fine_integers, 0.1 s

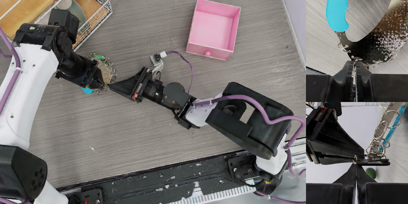R 325 94 110, 61 79 -2, -1 -2 -100, 2. L 342 142 110, -7 -9 -99, 80 -60 0, 2. Camera 149 21 745, 16 -4 -99, -21 -98 1
32505,9444,10968,-15299,5172,-5178,239,34161,14153,10979,27635,13838,-1540,232

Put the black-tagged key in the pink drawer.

31435,10110,10485,-15582,4409,-4299,0,34208,13990,10568,29313,10916,-1460,0
